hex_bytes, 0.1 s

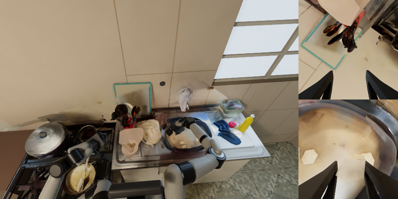R 186 1018 631, -12 99 3, -61 -10 78, 36. L -270 699 402, 16 66 74, -80 53 -30, 46. Camera 1221, -1 71 71, 100 2 0

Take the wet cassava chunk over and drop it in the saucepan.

89781B7957FA83E824FFF82F7B584B84985F7E2772
